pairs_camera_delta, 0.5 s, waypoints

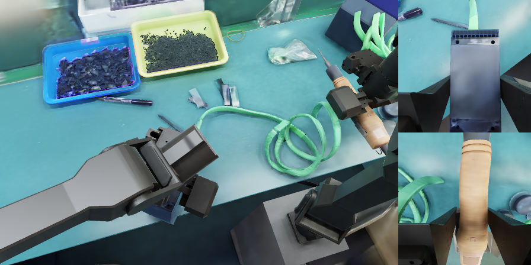R 350 -50 685, -3 42 91, 94 -30 17, 39. L -57 87 591, 9 9 99, 92 37 -11, 58. Camera 683, 1 -38 -92

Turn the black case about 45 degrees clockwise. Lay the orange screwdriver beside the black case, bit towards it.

R: position x=-6 y=-11 z=-28 rotation rx=+0.0 ry=-1.2 rz=-3.0 grip=-39 | L: position x=-1 y=+0 z=+0 rotation rx=-0.2 ry=+2.8 rz=+6.5 grip=-40
